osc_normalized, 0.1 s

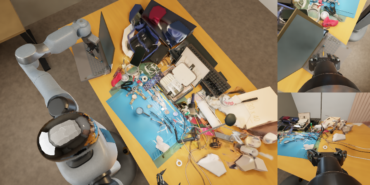R 300 -331 113, 78 22 -58, 25 -97 -3, 103. L 306 634 84, 5 -4 -100, -92 -39 -3, 40. Camera 154 -192 1352, 19 30 -94, 84 -53 0

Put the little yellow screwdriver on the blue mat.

[0.000, 0.000, 0.000, 0.000, 0.000, 0.000, -1.00, 0.007, 0.011, 0.001, 0.012, 0.012, -0.023, 0.24]
